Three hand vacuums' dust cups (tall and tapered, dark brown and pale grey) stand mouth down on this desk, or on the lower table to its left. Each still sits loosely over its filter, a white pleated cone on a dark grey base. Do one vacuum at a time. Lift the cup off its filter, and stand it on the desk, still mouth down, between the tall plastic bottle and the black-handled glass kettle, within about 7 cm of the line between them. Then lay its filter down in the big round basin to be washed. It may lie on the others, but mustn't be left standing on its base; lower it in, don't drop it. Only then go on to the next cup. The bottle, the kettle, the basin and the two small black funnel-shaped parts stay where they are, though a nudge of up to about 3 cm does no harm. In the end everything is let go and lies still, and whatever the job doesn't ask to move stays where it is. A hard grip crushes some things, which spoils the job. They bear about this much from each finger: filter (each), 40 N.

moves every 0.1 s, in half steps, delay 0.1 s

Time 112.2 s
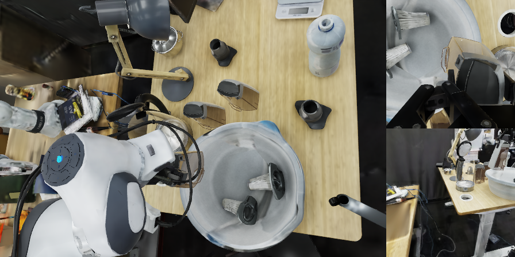C562 R427641257490599500406490532058e457551142

R593470593
R591472594
R587472595
R585472595
R586474597
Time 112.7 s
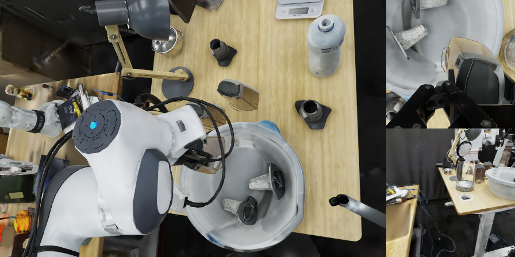C562 R443640266491600499406491532058e453552150

R586474599
R585476602
R586478604
R584480606
R582482607
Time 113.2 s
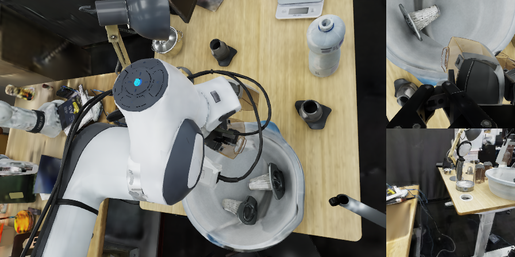C562 R458640277490599499406490533058e448554161

R581486609
R580488612
R578490612
R574496613
R571502617
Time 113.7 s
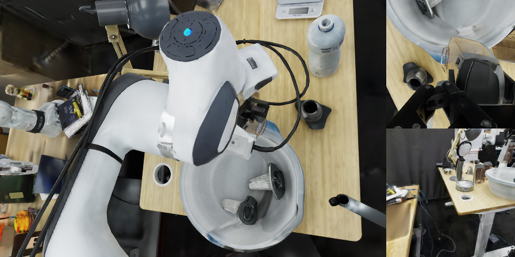C562 R472641289489599499407490534058e445560176

R566506616
R559518618
R551526620
R545534620
R533546615
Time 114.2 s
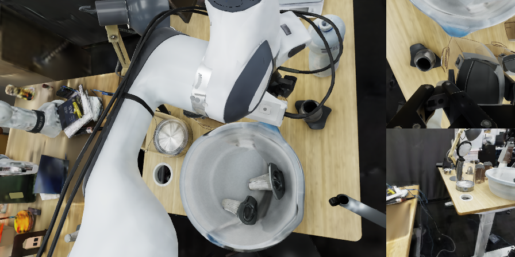C562 R484646303490599499407491536058e446571192

R525556611
R515562606501494498490
R506572596501494498490
R497580589502494499490
R491584580
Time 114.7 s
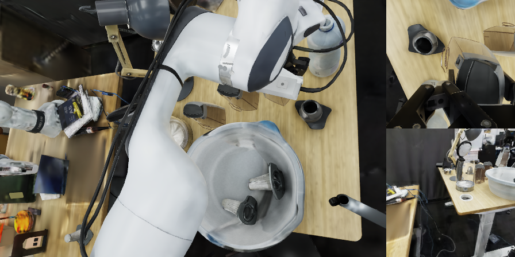C562 R489659315490600498407492536058e450584205

R486588571
R484586563504496499490
R482580558506496498490
R483566553508496498490
R485554548508496498490
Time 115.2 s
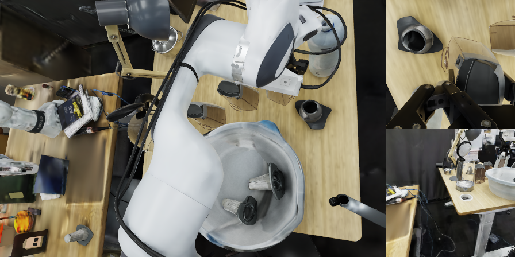C562 R488675319490599496407492535058e452593211

R488544543508498500490
R489536541508498500490
R489532539508498500490
R490526536506498500490
R490524535506498500490
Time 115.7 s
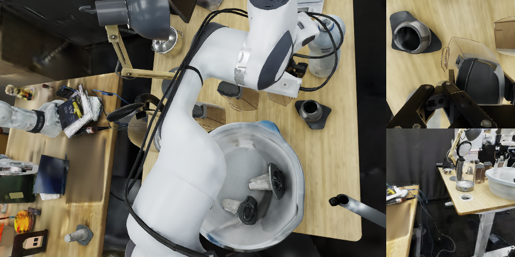C562 R488681320491600496407493535058e451596212

R490522535507498502490
R490524535509498502490
R488520535509498502490
R490520535508496500490
R487518533506496500490
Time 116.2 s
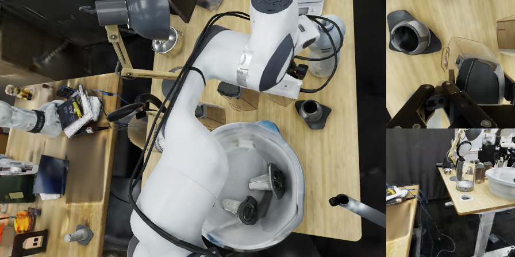C562 R488684321491600496407493535058e452597213

R488514531506496500519
R488510531506496500519
R489508533508496500519
R489508533508496500512
R488508531506498500500
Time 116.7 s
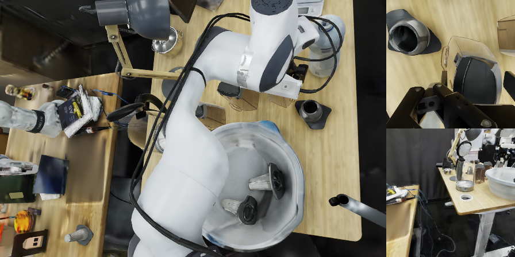C562 R488685321491600497407493535077e452598213

R489508526
R494508521
R498508515
R502504508
R503502503
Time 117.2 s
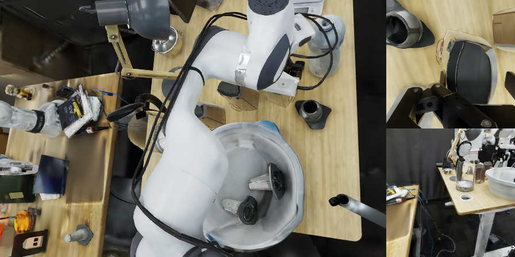C562 R486686324491600499406492533077e451600214

R506498500
R506496498
R505496496
R503498495
R499498496
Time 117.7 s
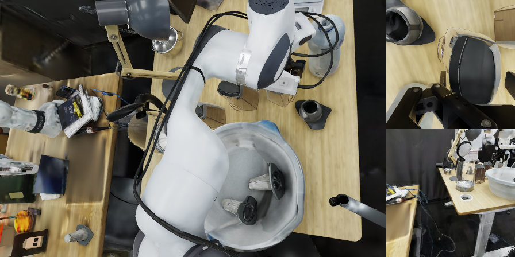C562 R487686325491600499406492534077e452601214

R496500495
R496500495
R496500495
R496500495
R496500495
R496500495
R496500495
R496500495
R496500495
R497500497
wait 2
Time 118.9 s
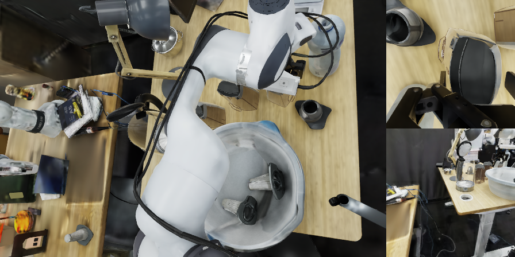C562 R486686325491600499406492534077e452600214

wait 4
R501492498
R504486499
R510442497
R518398497
R504366480
R492356461
R472384442
R454420424
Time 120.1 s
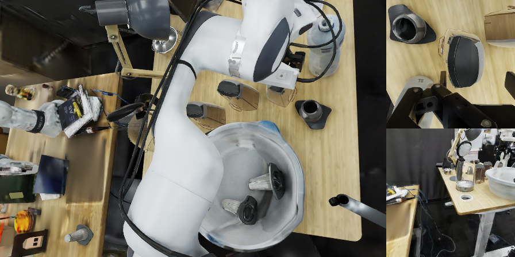C562 R486667323490600500406491534077e451593210

R440450414
R433472410
R434482413
R435486415
R435490415
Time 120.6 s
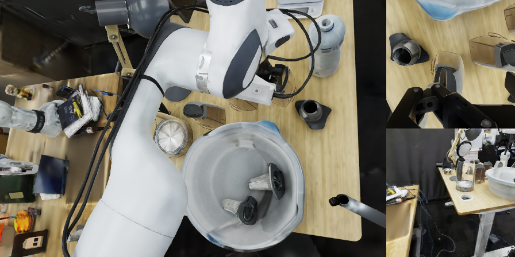C562 R474660310490599496406492534077e443577199

R433492416506498498500
R431492418508498498500
R430494421508498498500
R431494423508500498500
R432496427508500498500
